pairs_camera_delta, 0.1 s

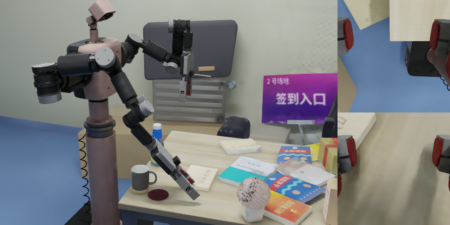R 106 331 1706, 64 71 28, 9 29 -95, 106. L 98 -89 2311, -3 94 34, -33 32 -89, 106. Camera 931, 0 -94 -34

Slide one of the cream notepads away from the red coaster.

R: position x=+1 y=-1 z=+3 rotation rx=-0.2 ry=-0.3 rz=-0.6
